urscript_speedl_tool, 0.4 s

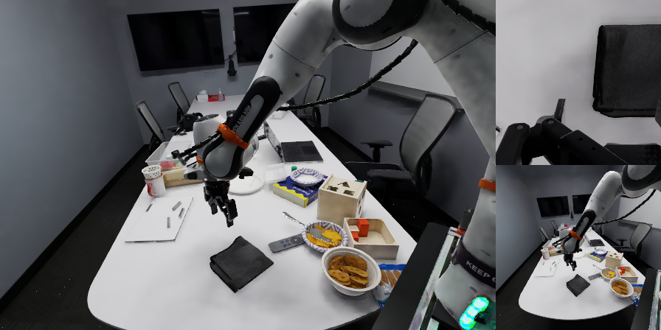R -121 491 636, 1 100 1, 64 1 -77, 88. Camera 624, -3 43 90, 100 8 0

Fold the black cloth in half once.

speedl(in_tool([0.000, -0.001, 0.002, 0.00, 0.00, 0.00]), a=5)
rq_move(1)
